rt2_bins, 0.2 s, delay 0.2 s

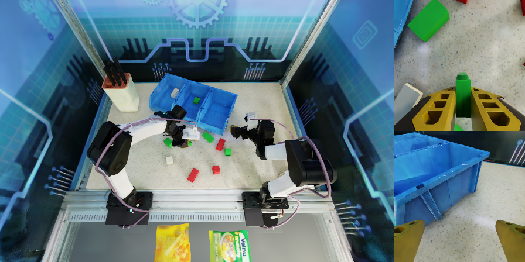R 369 -229 85, 83 38 -41, 40 -92 -4, 97. L 271 54 58, 0 -40 -91, -100 1 0, 15. Camera -113 2 847, 50 0 -87, 0 -100 0

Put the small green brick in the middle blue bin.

0 128 128 128 128 128 128 0 129 128 128 128 127 129 255
